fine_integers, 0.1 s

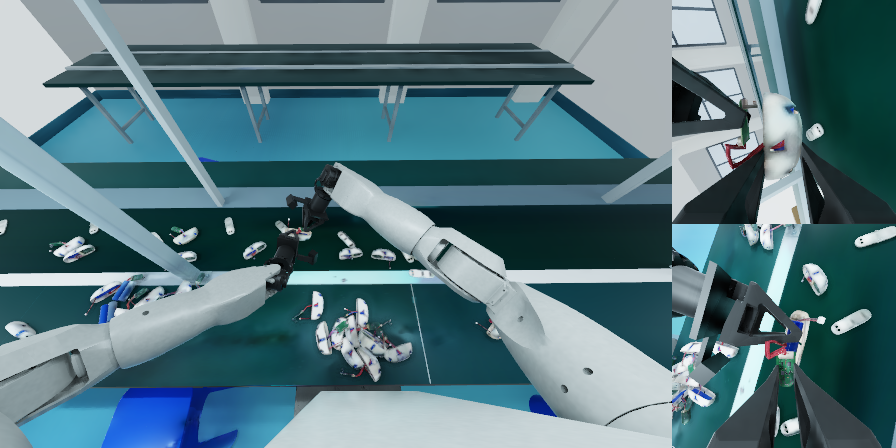R 591 166 166, -32 47 -82, 94 27 -21, 17. L 575 216 132, 92 -9 -38, -36 21 -91, 38. Base. Head 0 54. Camera 160 59 791, 58 0 -81, 0 -100 0
59097,16576,16618,-15994,-19882,-2377,1685,57547,21602,13169,-12677,16661,-9507,3771,0,0,0,0,9492

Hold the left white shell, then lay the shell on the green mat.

59985,16066,17246,-16170,-19941,-2436,1489,58008,20936,13087,-12985,15525,-9768,0,0,0,3,0,9508
